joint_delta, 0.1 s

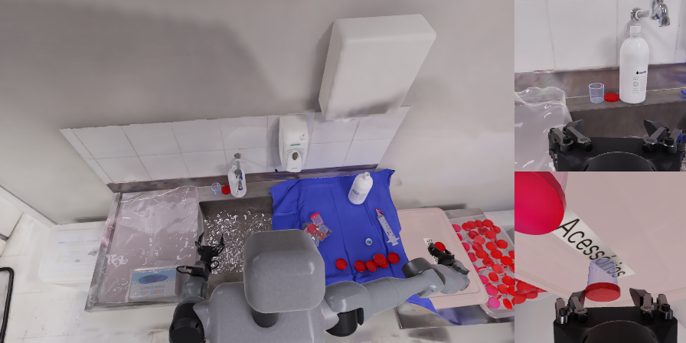R joints -24 19 -106 27 -20 -9 33, 321 -919 266, 63 -40 -66, 54 84 0, 68. L joints 99 -74 -34 -130 -11 18 3, 407 210 453, 94 -16 -29, -17 -99 0, 89. Camera -118 7 1710, 56 -2 -83, -7 -100 -2

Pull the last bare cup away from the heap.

R617426479609399475459501
